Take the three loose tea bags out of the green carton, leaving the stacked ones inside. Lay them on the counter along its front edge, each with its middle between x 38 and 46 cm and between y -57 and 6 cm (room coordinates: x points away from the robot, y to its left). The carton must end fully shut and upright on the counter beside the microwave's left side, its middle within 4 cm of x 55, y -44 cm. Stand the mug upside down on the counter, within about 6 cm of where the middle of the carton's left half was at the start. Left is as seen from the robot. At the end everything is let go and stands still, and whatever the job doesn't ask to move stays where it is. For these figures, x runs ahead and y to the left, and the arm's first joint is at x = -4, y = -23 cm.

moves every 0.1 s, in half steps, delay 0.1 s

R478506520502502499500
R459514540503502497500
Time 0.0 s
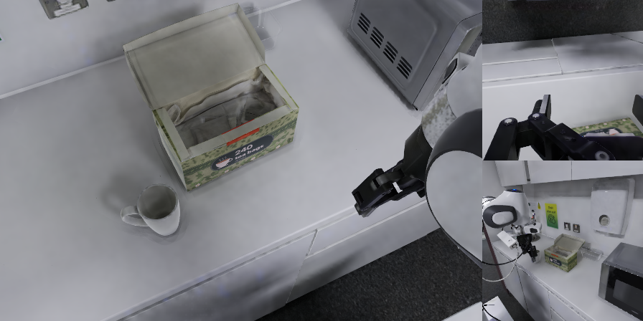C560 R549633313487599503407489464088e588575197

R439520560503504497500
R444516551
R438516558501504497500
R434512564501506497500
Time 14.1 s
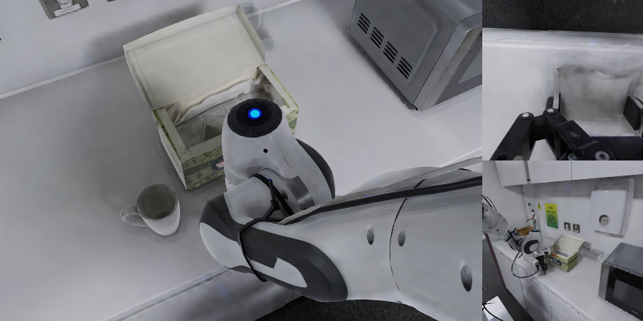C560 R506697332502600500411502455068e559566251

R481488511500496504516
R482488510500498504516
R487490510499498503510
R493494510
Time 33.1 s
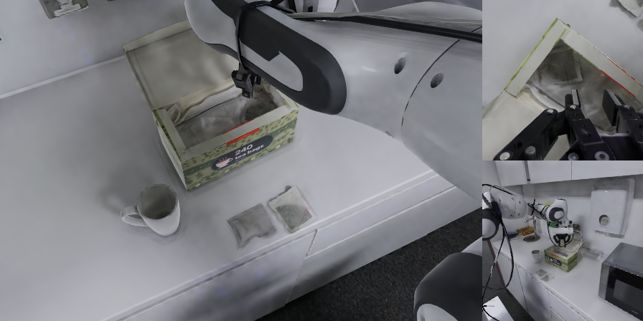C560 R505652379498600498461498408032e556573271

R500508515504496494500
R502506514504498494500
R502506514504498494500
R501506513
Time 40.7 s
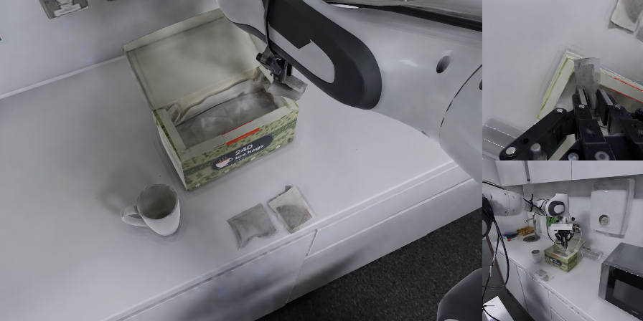C560 R523643377504600499437502422017e560570265

R583488461501536508490
R582488462503536507490
R580494463503536507490
R581500465503538507490
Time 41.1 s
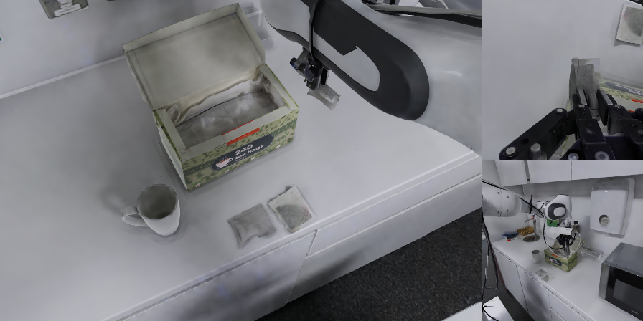C560 R537645374504600499424502435017e564567259

R571504467503536507490
R568514470503530507490
R566522471503524507490
R562526473503520507490
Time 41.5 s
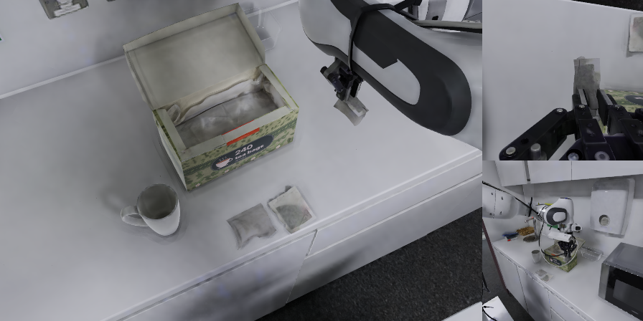C560 R549649370503600499414502448017e567566254

R559536474503514507490
R556544478503508507490
R552550479503504507490
R535532485503500507490
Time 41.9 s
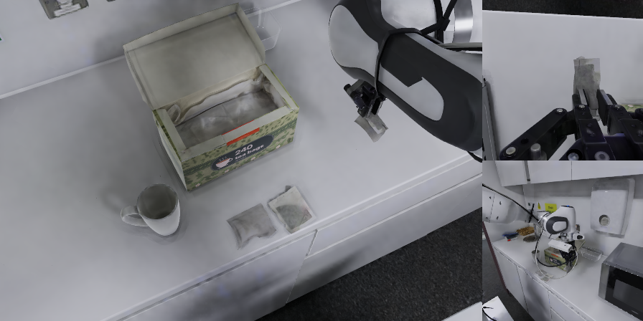C560 R559659367503600498411502455017e569565252

R531534486502496505490
R530538489503494507490
R536550488503494507490
R529536492502494505490
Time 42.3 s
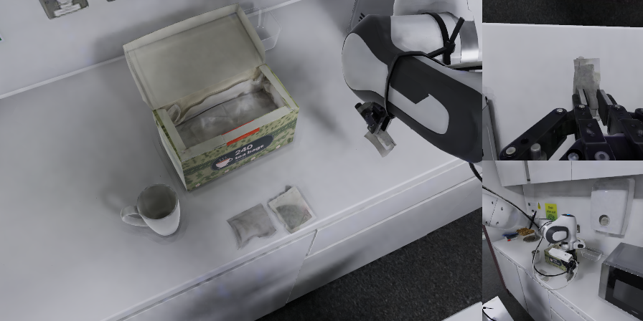C560 R565668365503600498410502456017e569565252

R522544490502494505490
R511552491504494505490
R508552492504494505490
R481548486502494505490
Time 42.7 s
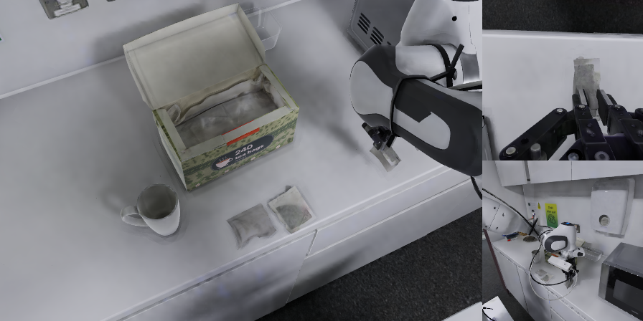C560 R568676362502600499410502456017e570565252

R455538482502494505490
R449520489502494505490
R433518486502496505490
R423518484
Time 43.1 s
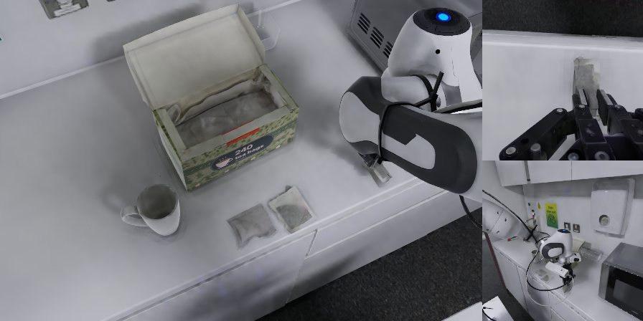C560 R563685357502600498412501453017e569565252

R435512487
R433512486
R435510487502502505490
R438510488502502505490
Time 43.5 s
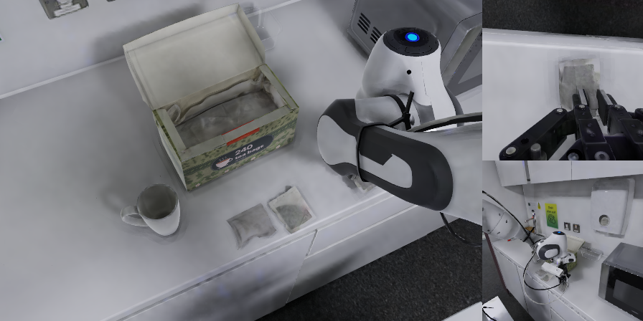C560 R555690353502600499412501453017e568565252

R451502493502502505490
R456500495
R459504492
R456506489
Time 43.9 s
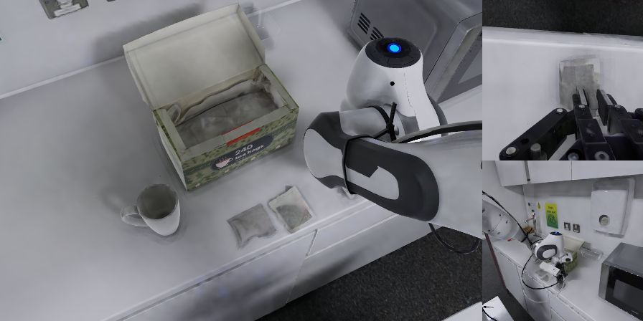C560 R550691353502600500412502453017e567565252

R455510487
R456512484
R458514484
R460518483
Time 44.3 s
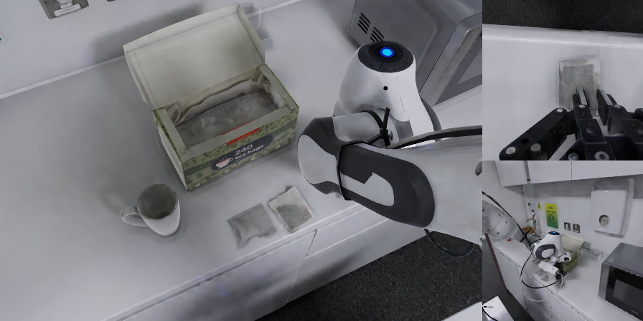C560 R547691352502600501412502453017e567565251

R459520481
R462520482
R464520483
R469520483495500504490
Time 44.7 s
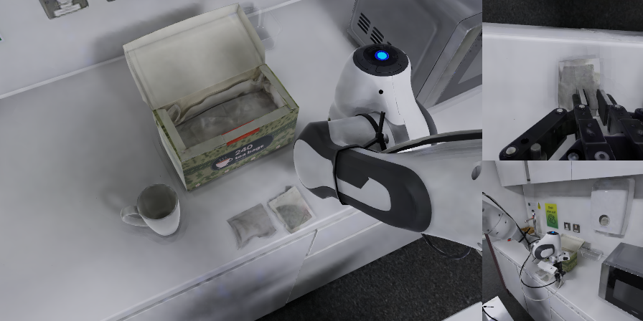C560 R546691352502600502412502453017e567565251

R471520484495500504527
R474520485495502504527
R474520485495502504527
R480518489495502502518
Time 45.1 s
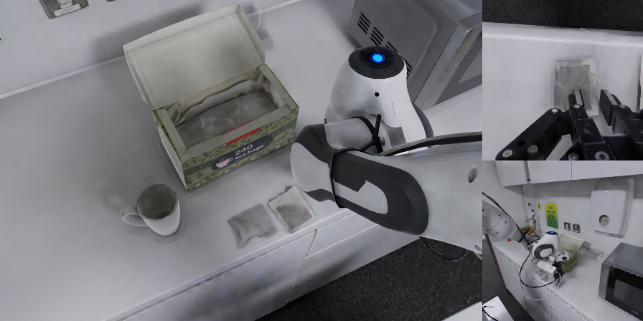C560 R543691351501600502412502453034e566565251

R488516492495502502510
R494514496
R497514497
R497514497
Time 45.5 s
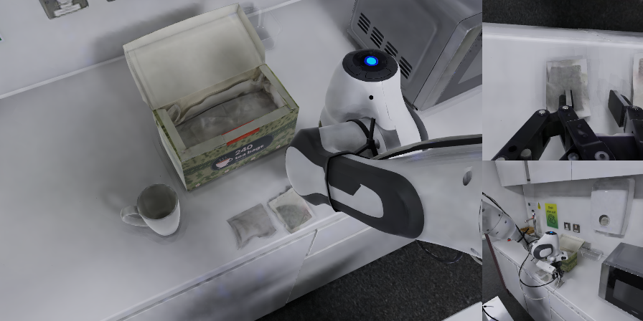C560 R542692350501600501412502453044e566565250

R497514497
R497514497
R497514497
R497514497
R497514497
R497514497
R497514497
R497514497
R497514497
R497514497
R497514497
R497514497
R497514497
R497514497
R497514499
R497514497
R497514497
R497514497
R485470500
R471426504
R443390510
R416360517
R427382517
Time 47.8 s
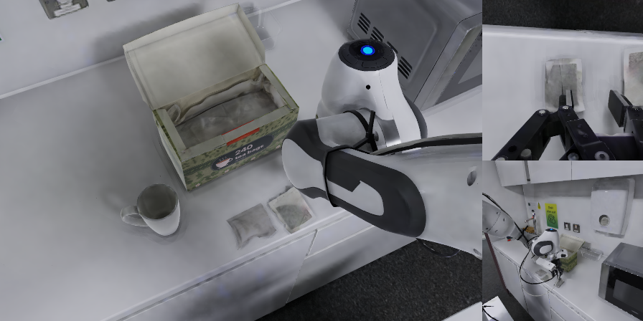C560 R538684351502600500412502453044e566564249

R416384517
R409386520
R401396524
R396406526
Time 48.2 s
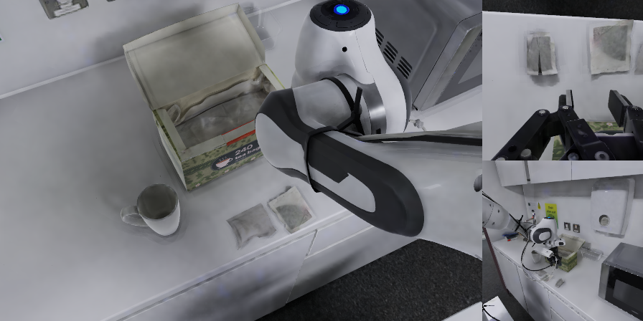C560 R528671352502600501412502453044e566564246

R398422527
R421446524495500502500
R418458527495500502500
R413466530495500502500
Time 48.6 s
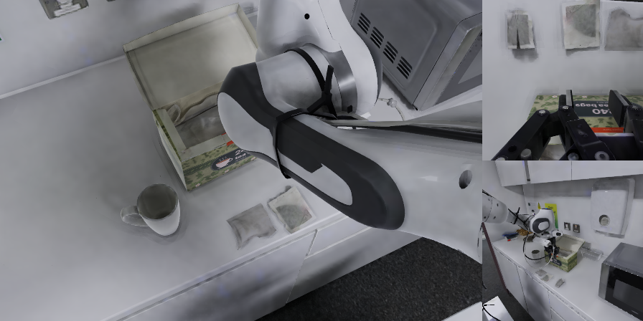C560 R515662355501600502412502453044e563565248

R400464531495500502500
R415468526495500502500
R414470527494500501500
R410474529494500501500
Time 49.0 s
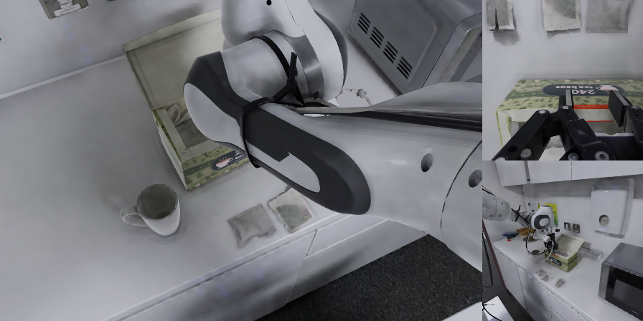C560 R503660357500600502412502453044e560566253

R400472531494500501500
R418476527
R417476530
R413476531
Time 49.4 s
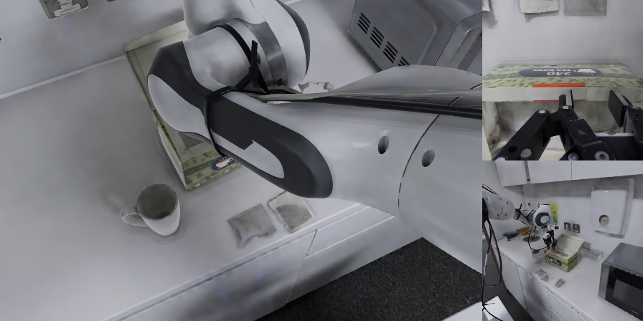C560 R491659359500600502412500453044e555569259

R408474534
R419476529
R427478528
R437478525
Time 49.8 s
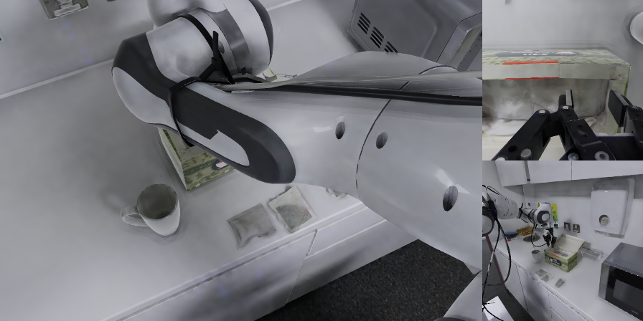C560 R480658362500600501412500453044e551572265

R445476524
R451476522
R458478518
R463478516
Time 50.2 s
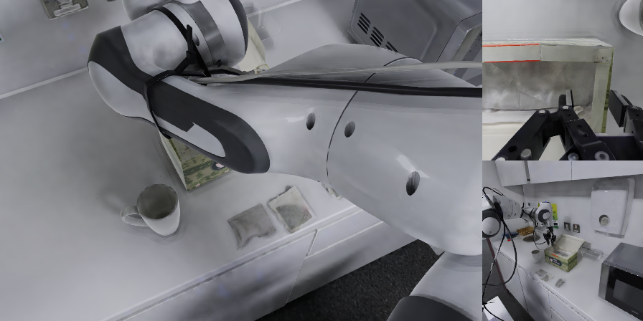C560 R473658364500600501412500453044e547575269

R469478514
R471478513
R473478512
R473478512
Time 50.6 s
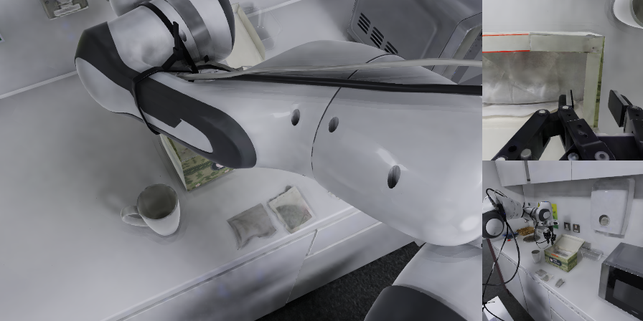C560 R470657365500600501412500453044e545576271

R478480510
R484480507
R490480507
R492480506
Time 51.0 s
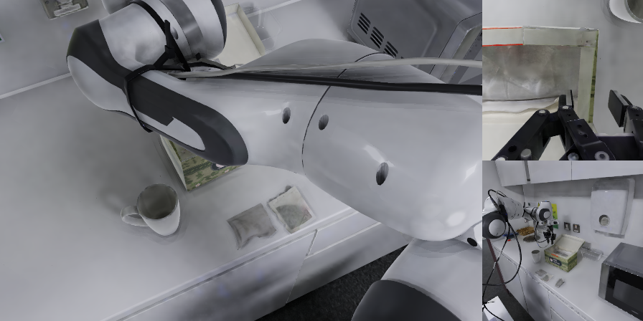C560 R468657366500600501412500453044e544578273

R493480505
R493480505
R494484507
R496490506
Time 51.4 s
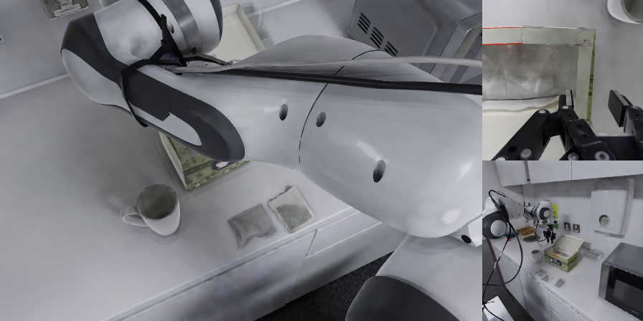C560 R467655366501600500412500453044e544578274

R500496504
hold
hold
hold
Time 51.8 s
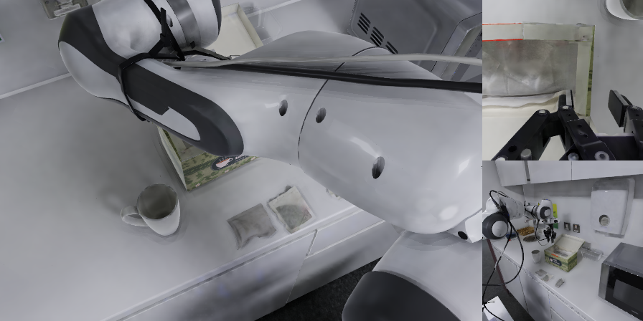C560 R467655367500600500412500453044e543579274

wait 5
R501528497
R499558498
R499564498
R496572502
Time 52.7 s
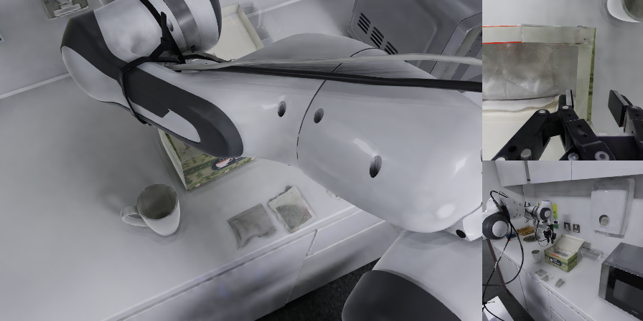C560 R467659366501600498412500453044e543579275

R496572502
R497572503
R497572503
R499552503
